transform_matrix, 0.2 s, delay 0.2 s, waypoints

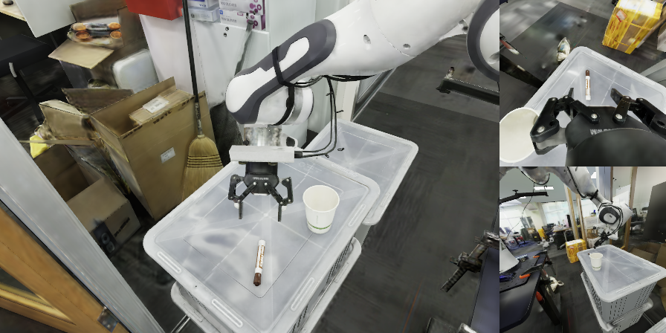R 628 62 113, -31 56 -77, 88 48 0, 89. Camera 355 402 711, 47 -55 -69, -80 -59 -7
matrix: -0.364 0.879 -0.307 0.628 0.678 0.476 0.559 0.062 0.638 -0.004 -0.770 0.113; gripper: 0.089

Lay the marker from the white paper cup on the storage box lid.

matrix: -0.373 0.876 -0.306 0.628 0.685 0.482 0.546 0.061 0.626 -0.006 -0.780 0.111
